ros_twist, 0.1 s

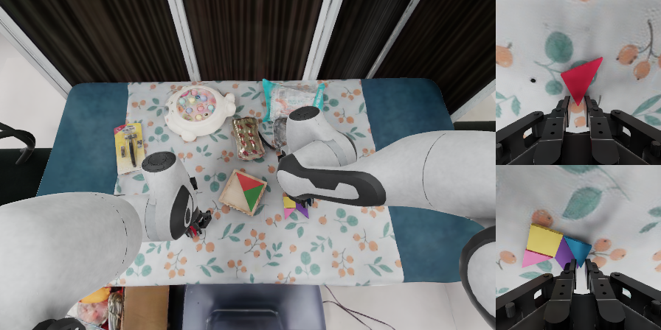R 465 -208 29, -36 -16 -92, 41 -91 0, 11. L 383 136 24, -25 -6 -97, 22 -98 0, 18. Camera 226 -21 840, 41 -1 -91, -2 -100 0

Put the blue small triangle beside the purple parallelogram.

right_twist: {linear: {x: 0.000, y: 0.000, z: 0.000}, angular: {x: 0.00, y: 0.00, z: 0.00}}
right_gripper: {position: 0.051}
left_twist: {linear: {x: -0.002, y: -0.007, z: -0.003}, angular: {x: 0.00, y: 0.02, z: -0.07}}
left_gripper: {position: 0.000}
